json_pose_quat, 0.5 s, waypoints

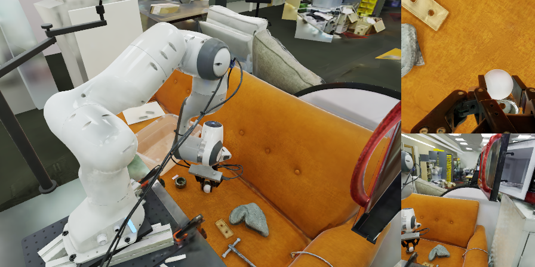R 409 101 103, -10 -5 -99, -54 84 1, 35. Camera -60 -482 1030, 46 63 -63, 81 -59 0
{"arm": {"position": [0.409, 0.101, 0.103], "rotation": [0.055, 0.279, -0.959, 0.011], "gripper": 0.035}}

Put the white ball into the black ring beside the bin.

{"arm": {"position": [0.371, 0.272, 0.095], "rotation": [0.071, 0.572, -0.817, 0.021], "gripper": 0.000}}
